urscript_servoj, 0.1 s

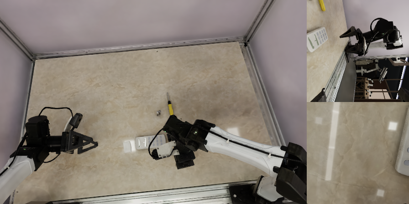R joints 53 101 72 -54 -15 -45, 171 -94 79, -13 27 -95, 98 17 -9, 84. L joints -6 80 33 -2 84 -39, 226 205 174, -4 -100 -8, -7 -8 99, 85. Camera 53 -12 896, 39 -2 -92, -9 -100 -2
servoj([0.9276, 1.7586, 1.2624, -0.9353, -0.2692, -0.7777]) # right
rq_move(18) # right
servoj([-0.1038, 1.3881, 0.5830, -0.0293, 1.4713, -0.6730]) # left
rq_move(14) # left

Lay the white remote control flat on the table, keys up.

servoj([0.9432, 1.6651, 1.2475, -0.9253, -0.2409, -0.7666]) # right
rq_move(15) # right
rq_move(15) # left
